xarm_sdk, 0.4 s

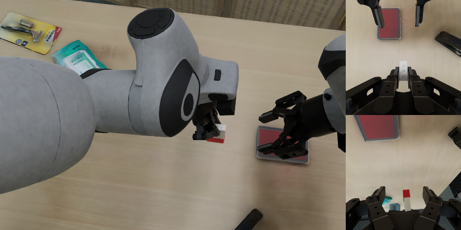R 464 -175 151, -7 66 -75, -100 -1 9, 62. L 454 -65 172, 0 -36 -93, -100 0 0, 13. Camera 115 -35 893, 44 7 -90, 16 -99 0
right.set_servo_cartesian([463.7, -175.4, 150.8, 173.2, 41.0, -94.2])
right.set_gripper_position(654)
left.set_servo_cartesian([453.8, -65.0, 171.8, 180.0, -20.9, -89.9])
left.set_gripper_position(140)

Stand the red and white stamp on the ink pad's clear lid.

right.set_servo_cartesian([462.8, -131.5, 150.2, 179.8, 45.2, -89.8])
right.set_gripper_position(655)
left.set_servo_cartesian([463.4, -82.2, 160.0, 180.0, -19.7, -89.7])
left.set_gripper_position(1)
